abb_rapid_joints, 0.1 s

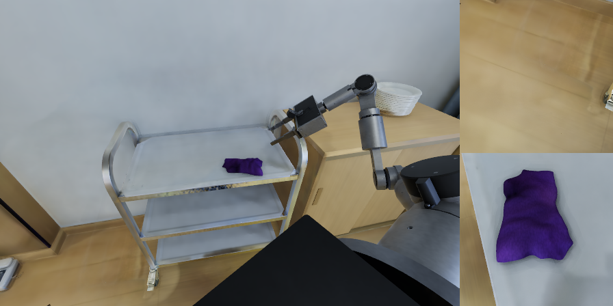R joints 136 -34 -74 -71 81 109 -50, 537 -536 172, 55 52 -65, 70 -72 2, 92. L joints -78 -91 109 -108 18 48 -18, 595 336 -137, 77 -6 -64, -7 -100 1, 92. Torso joints 410. Base. Head -37 38. Camera 129 -37 569, 64 -47 -61, -59 -81 -1
T_ROB_R: MoveAbsJ [136.2,-33.7,-74.3,-71.3,81.1,108.9,-50.1], vmax, fine, tool0;
T_ROB_R: g_MoveTo 92.0;
T_ROB_L: MoveAbsJ [-78.4,-91.3,108.9,-107.7,18.5,48.4,-18.2], vmax, fine, tool0;
T_ROB_L: g_MoveTo 92.0;
Set_torso [410.1];
Set_base [0.0,0.0,0.0];
Set_head [-36.8,37.9];

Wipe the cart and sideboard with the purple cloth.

T_ROB_R: MoveAbsJ [136.3,-35.4,-76.5,-72.9,78.8,107.3,-49.7], vmax, fine, tool0;
T_ROB_L: MoveAbsJ [-79.5,-93.7,113.0,-111.0,20.8,50.9,-17.1], vmax, fine, tool0;
Set_base [-0.1,0.0,0.0];
Set_head [-36.7,37.8];
